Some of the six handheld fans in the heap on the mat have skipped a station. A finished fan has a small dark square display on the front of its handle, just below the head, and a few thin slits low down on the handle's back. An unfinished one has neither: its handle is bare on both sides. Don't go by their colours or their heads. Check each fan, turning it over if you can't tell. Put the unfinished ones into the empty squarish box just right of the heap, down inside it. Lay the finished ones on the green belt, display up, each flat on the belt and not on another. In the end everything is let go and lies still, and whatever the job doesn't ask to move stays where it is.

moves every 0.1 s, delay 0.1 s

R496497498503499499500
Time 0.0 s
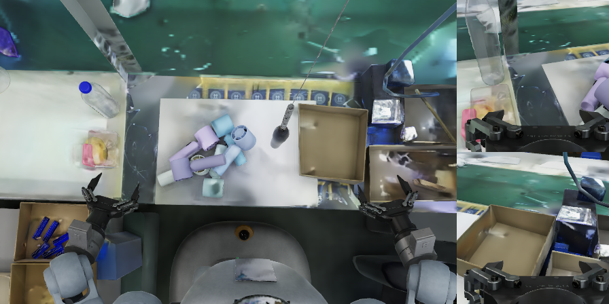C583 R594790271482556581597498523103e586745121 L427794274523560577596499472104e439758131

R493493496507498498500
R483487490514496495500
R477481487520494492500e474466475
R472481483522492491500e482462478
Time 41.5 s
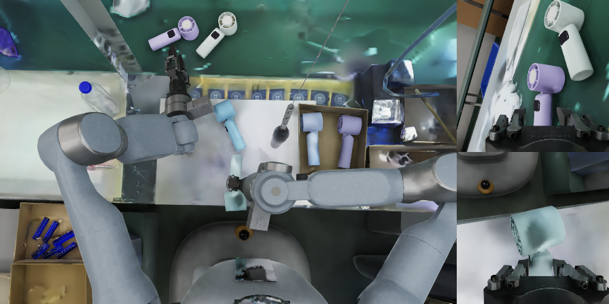C583 R505800268472595512405470512032e615719258 L462806366491542590533587463045e429696279

R562486478495487502490
R564487485495489502490
R566489496497493502490e544487423
R565490506499496503490e534490424
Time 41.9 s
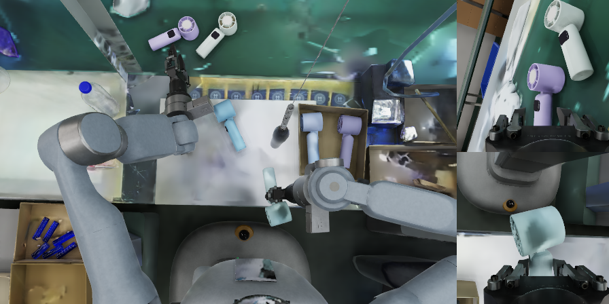C583 R530794259468595499405468496032e638710233 L462806366491542590533587463045e429696279

R564493516500500503490
R564495525502503502490
R560496536504507503490
R546498536505510501490
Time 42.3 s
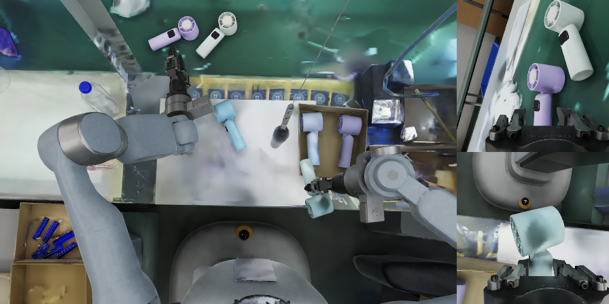C583 R555791266464593500407464495032e647705207 L462806366491542590533587463045e429696279

R527499525503505501490
R516498513500500502490e496456506
R523498531503504503490e497465507
R537498555507511503490e498477504
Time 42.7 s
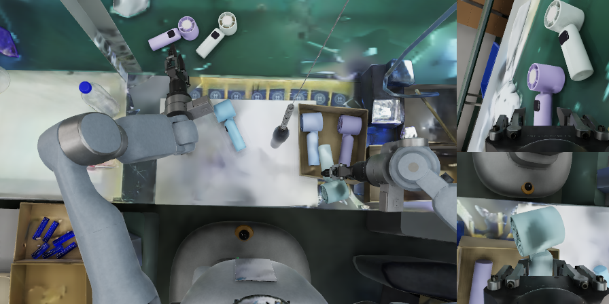C583 R564791275461592506408461500032e648697204 L462806366491542590533587463045e429696279

R530508569510517502490 L507499490499505504500
R508518564510516503490 L513498480497510508500
R499536532504508501490 L522497464494516513500e503476498
R503548508 L528495454492521516500e507468497
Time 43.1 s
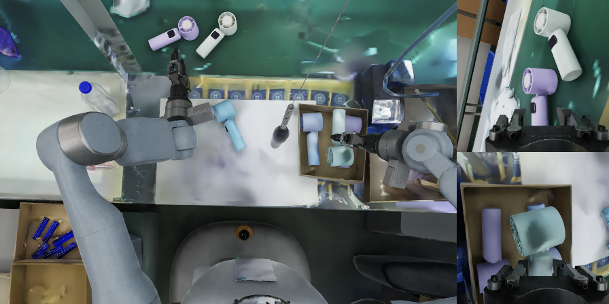C583 R571794299460588526411456512032e646691210 L465806361496544590522588458045e430692279

R502544496e496510518 L529496448491523517500
R502534496e498511512 L526495448491523517500
R500522499 L524495449491523517505
R501517499 L523494450491523517505
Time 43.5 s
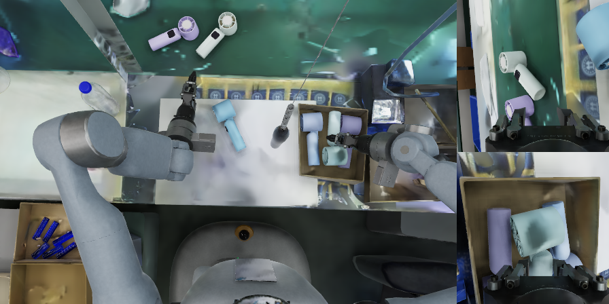C583 R571809300461588527411456513032e644693218 L477804341513555583485583447046e436678278

R504511498500500499514 L522495452491524516506e521462489
R505507498500501499514 L521495454492524516500e518465487
R502503498500501500512 L518496456493523516500
R500502497499500500505 L521496456492524515500
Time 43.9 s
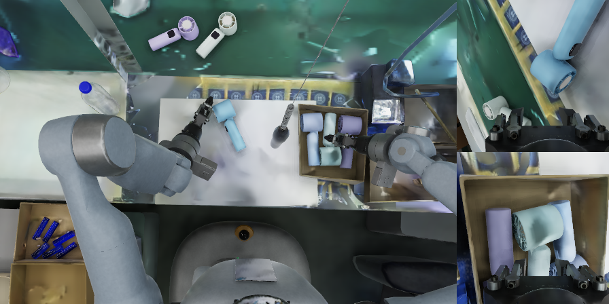C583 R572811300461588528411457513042e644694219 L486802322525568569449570449052e444663274

R502494496 L521499460492523514500e520473486
R503485496 L520500465494521513500e512481488
R504467497 L516501477496514509500
R505455497 L512501486498510506500
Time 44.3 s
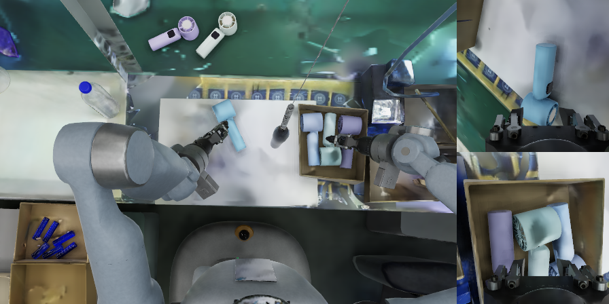C583 R573807299462589526411457514045e645693216 L494802307530579553424553463052e453654269

R504452498 L506501495499505503500e487501500
R504455498 L502500498e472505502
R502468498
R501478500
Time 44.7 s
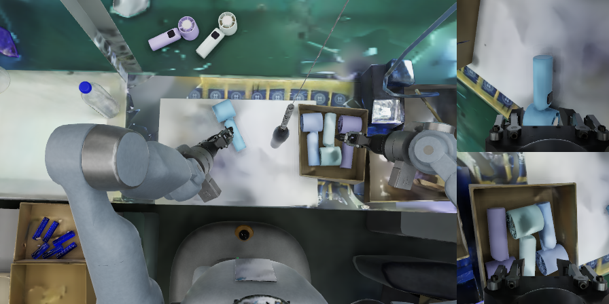C583 R575790297461588526411457514045e647694205 L497802304530581550419550468052e450653268

R500491499 Le486504501
R500497500 Le486504501
hold
hold
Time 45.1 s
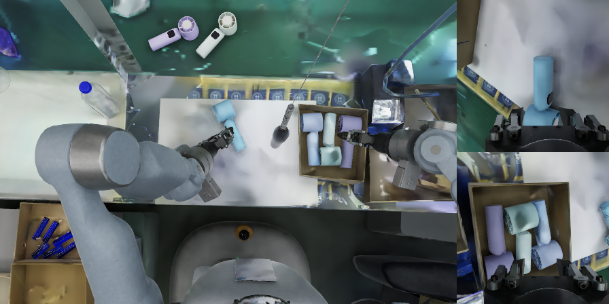C583 R575786297461588527411457513045e647694203 L497802304530581550419550468052e447654269

hold
hold
hold
hold
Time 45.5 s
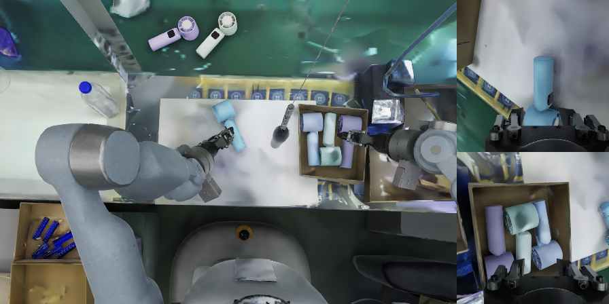C583 R575786297461588527411457513045e647694203 L497802304530581550419550468052e447655269

hold
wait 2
L502509507
L504517513500499499500
L506522516e490528515
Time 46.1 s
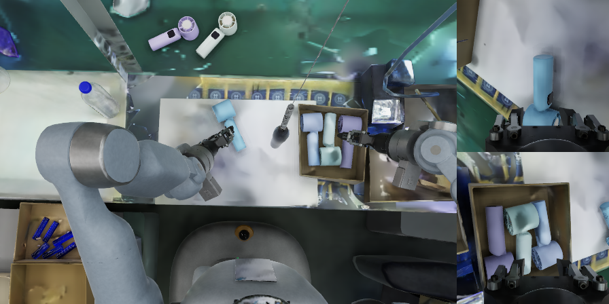C583 R575787297461588527411457513045e647694203 L497804306530581550420550467052e446657270

L509523516e489530515
L507520514
L507516511
L505512508
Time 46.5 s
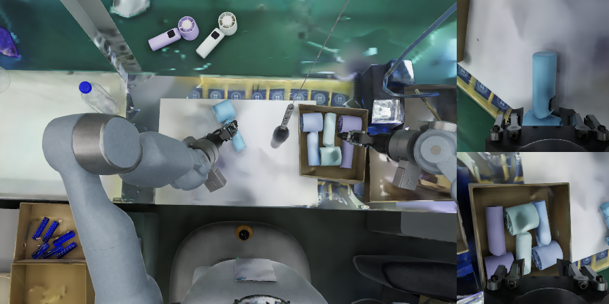C583 R575787297461588527411457513045e647694203 L500813312530581550420550467052e444668275

L504509506e490514504
L501505503500501500482e485511502
L497503500500500500482
L498502499500500500460
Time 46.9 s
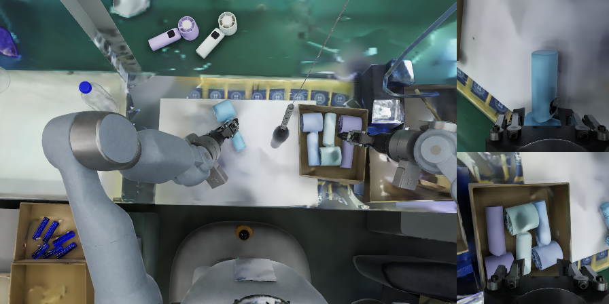C583 R575787297461588527411457513045e647694203 L501816313530581550420550468038e442671277

L499501499500500500462
L500501499499500500467
L500501499499500500467
L500501499500500500467
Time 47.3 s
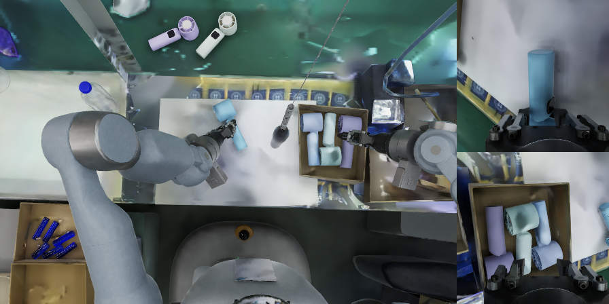C583 R575787297461588527411457513045e647694203 L501816313530581550420550468034e441671277

L499493499
L499485499
L500473500e486479487
L501466501e483475484
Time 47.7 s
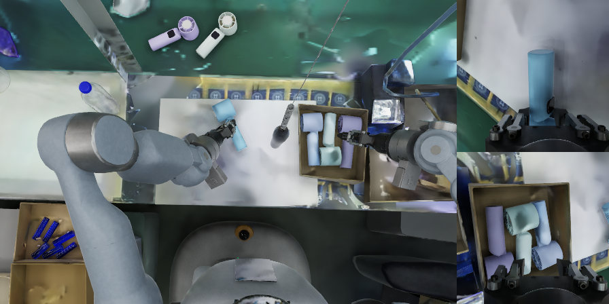C583 R575787297461588527411457513045e647694203 L500811313530581550419549467034e440668275

L503471500
L503479500
L501490499
L502495501
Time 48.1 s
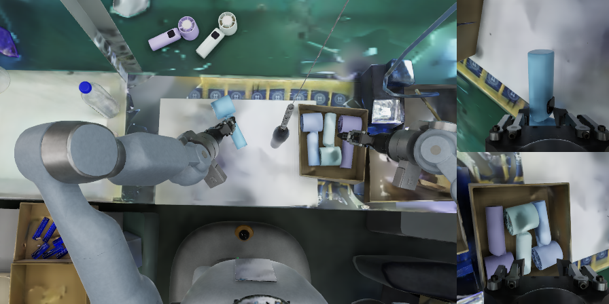C583 R575787297461588527411457513045e647694203 L500803313530581550420550467034e436662271

L502498500
L501498500
L501498500
L501498501
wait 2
L501500508503504503490
L501501516506509507490
L501502527510514513490
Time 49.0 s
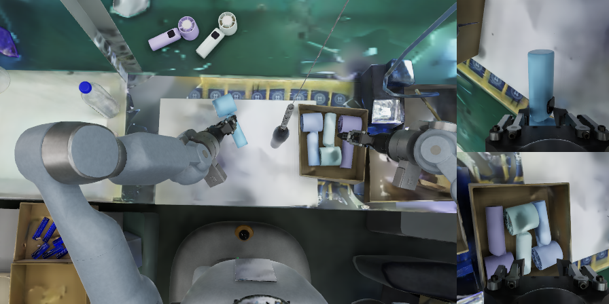C583 R575787297461588527411457513045e647694203 L501803314530581551417549472034e438661271

L501501534513518517490e530500506
L503499537515519518490e528503506
L504500537515518517490
L508500534514519518490
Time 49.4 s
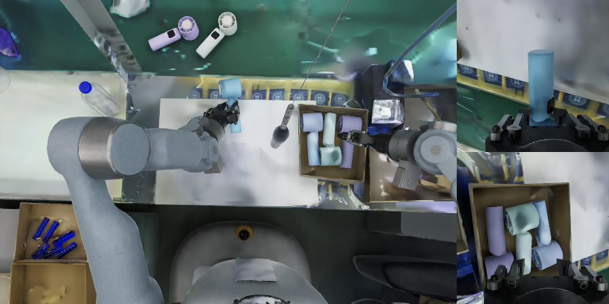C583 R575787297461588527411457513045e647694203 L503803328526576559404528507034e452661273

L506500534514518519490e527508505
L508498534515518518490e506515508
L510499532515517517490
L512499531514517518490
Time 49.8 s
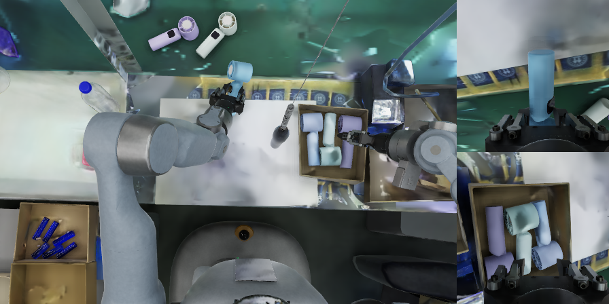C583 R575787297461588527411457513045e647694203 L506803339524571567406501533034e460664275

L514500529514518518490e498521510
L514500529514517518490e495523510
L512501528514516518490
L514501528514517518490
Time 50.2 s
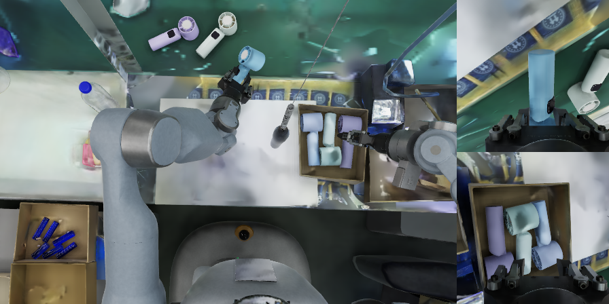C583 R575787297461588527411457513045e647694203 L511803350524563574422468553034e460672278

L514502527514517519490e498524508
L513504526513516520490e495526508
L514504526513516519490
L514505526513516519490
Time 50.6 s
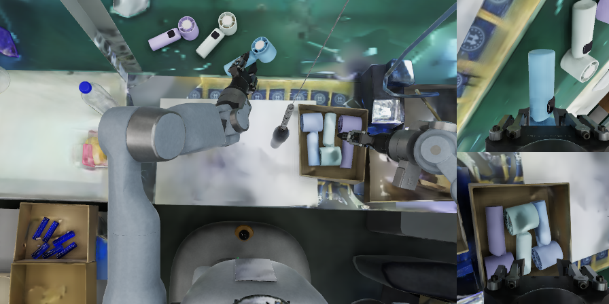C583 R575787297461588527411457513045e647694203 L517804360528555579450438561034e461681281

L514507524514517520490e498528506
L512511520512516518490e496529506
L508514517511514516490
L503517510507508510490
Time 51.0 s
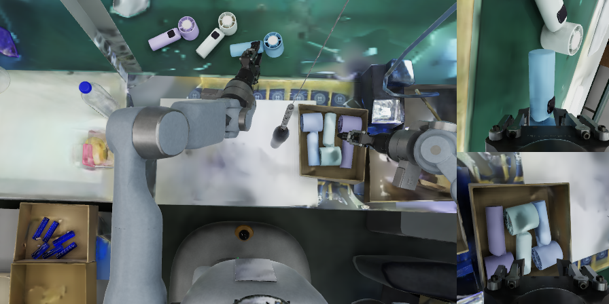C583 R575787297461588527411457513045e647694203 L523807368533549581485418556034e461691283

L500521504503503505490e493527503
L500519501e487525502
L498515502
L500507501500500500514
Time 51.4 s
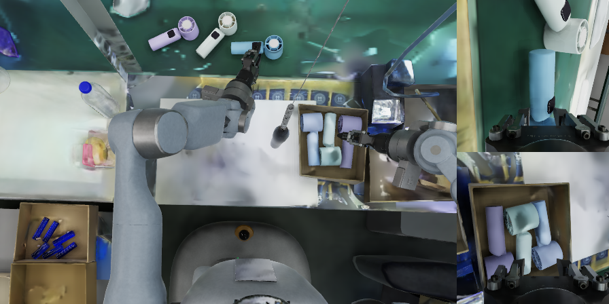C583 R575787297461588527411457513045e647694203 L523814370534548581494415552034e459700284

L501501501500500500513e485511500
L501499501500500500512e480512500
L498501500
L496497489
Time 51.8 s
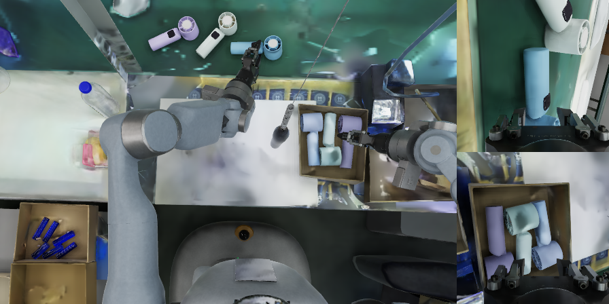C583 R575787297461588527411457513045e647694203 L523815370534547581494415552046e453703284

L493492480e476497498
L488484468e464491496
L484479460
L492483464
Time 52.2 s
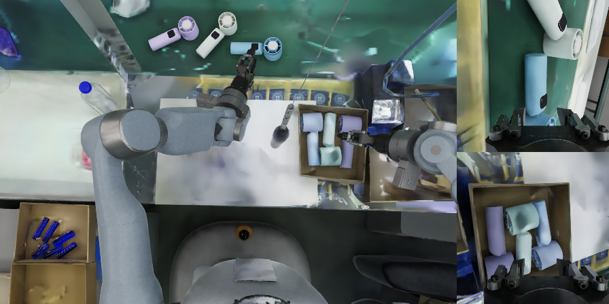C583 R575787297461588527411457513045e647694203 L518810362533547582493415552046e445701283

L496488474
L498495488e486501497
L499498496e489505498
hold
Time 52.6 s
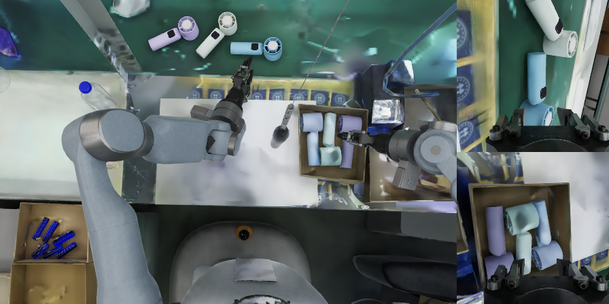C583 R575787297461588527411457513045e647694203 L516806354534547581494415552046e439696282

hold
hold
hold
hold
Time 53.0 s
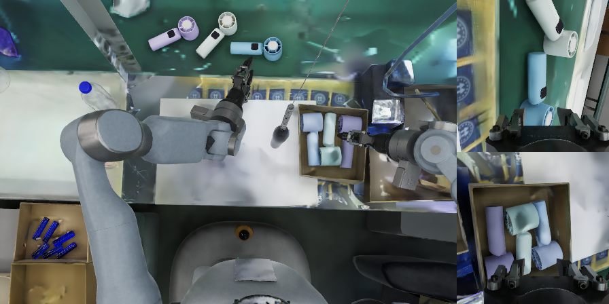C583 R575787297461588527411457513045e647694203 L516806354534547581494415552046e438697282

hold
hold
hold
hold
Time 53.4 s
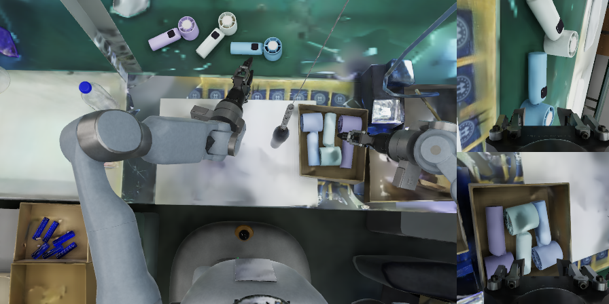C583 R575787297461588527411457513045e647694203 L517806354534547581494415552046e438697282

hold
hold
hold
hold
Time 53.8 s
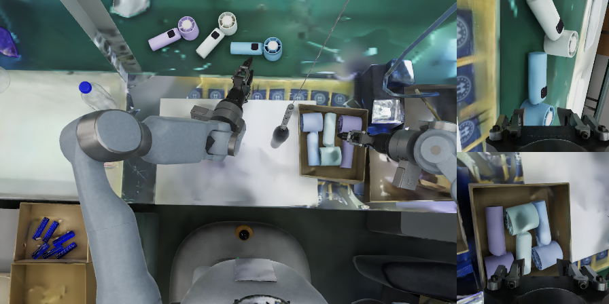C583 R575787297461588527411457513045e647694203 L517806354534547581494415552046e438697282

hold
hold
hold
hold
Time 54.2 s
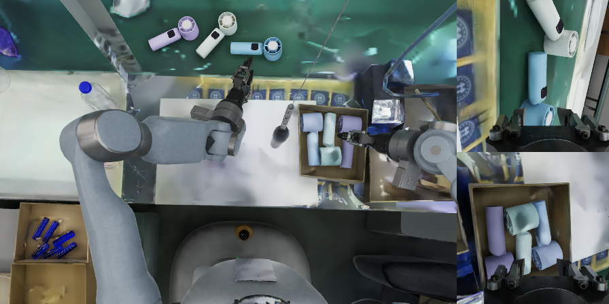C583 R575787297461588527411457513045e647694203 L517806354534547581494415552046e438697282

done
